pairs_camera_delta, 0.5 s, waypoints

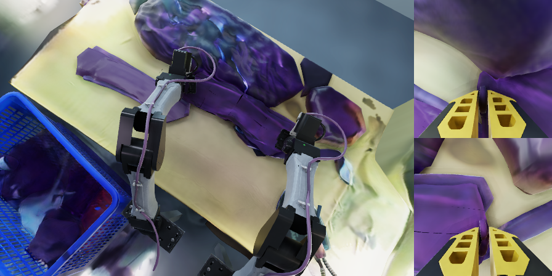R 288 12 875, 19 -11 97, 88 47 -12, 10. L -86 -210 949, 3 -24 97, 100 6 -2, 8. Camera 888, 0 -26 -96

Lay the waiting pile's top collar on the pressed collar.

R: position x=-41 y=-6 z=-77 rotation rx=+1.3 ry=+1.3 rz=+0.0 grip=-10 | L: position x=-44 y=+1 z=-94 rotation rx=+2.1 ry=-0.1 rz=-0.5 grip=-8
